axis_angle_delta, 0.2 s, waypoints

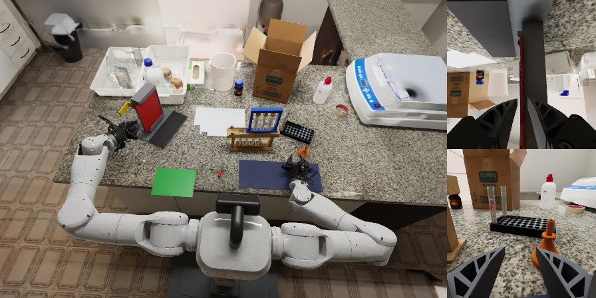R 483 -306 46, 99 -8 -15, -8 -100 0, 39. L 532 499 162, 87 -35 -34, 38 93 1, 23. Camera -166 30 1079, 54 3 -84, 8 -100 1

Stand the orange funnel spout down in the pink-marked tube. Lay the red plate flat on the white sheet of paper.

right position: 0.0 -1.9 0.1; rotation: -0.04 -0.31 -0.95 1.6
left position: 0.0 0.0 0.0; gripper: 2.4
